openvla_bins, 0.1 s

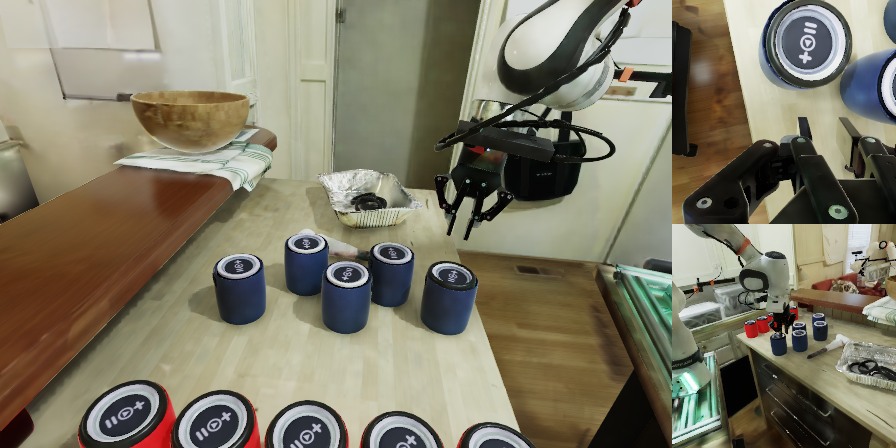R 218 12 647, -23 94 24, -94 -28 20, 23. Camera 440, 4 -89 -45

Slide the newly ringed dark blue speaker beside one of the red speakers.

129 131 128 127 133 131 66
